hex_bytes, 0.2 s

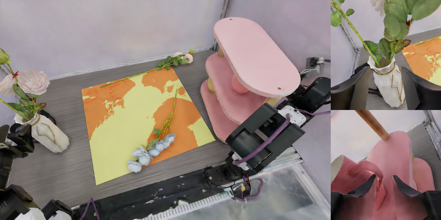R 367 482 492, -32 -1 95, 74 62 26, 26. L -433 451 252, -14 -10 98, 97 20 16, 49. Camera 736, 0 82 57, 100 0 0

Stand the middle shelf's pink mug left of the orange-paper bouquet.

7ED8078228478037EDB348008008008008008006BF
